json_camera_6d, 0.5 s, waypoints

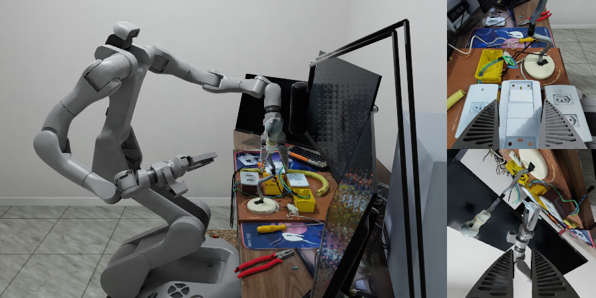R -45 33 1518, 83 -27 48, -34 43 83, 34. L 211 85 1655, 0 98 -22, -100 0 0, 87. Base. Camera 760, 0 -94 -34
{"right": {"position": [-0.045, 0.033, 1.518], "rotation": [0.434, 0.860, -0.270, -0.342, 0.434, 0.833], "gripper": 0.034}, "left": {"position": [0.211, 0.085, 1.655], "rotation": [0.005, -0.222, -0.975, -1.000, -0.001, -0.005], "gripper": 0.087}, "base": [0.000, 0.000, 0.000]}

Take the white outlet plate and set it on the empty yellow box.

{"right": {"position": [-0.045, 0.033, 1.518], "rotation": [0.434, 0.860, -0.270, -0.343, 0.435, 0.833], "gripper": 0.036}, "left": {"position": [0.211, 0.117, 1.658], "rotation": [0.011, -0.231, -0.973, -1.000, -0.004, -0.010], "gripper": 0.080}, "base": [0.000, 0.000, 0.000]}
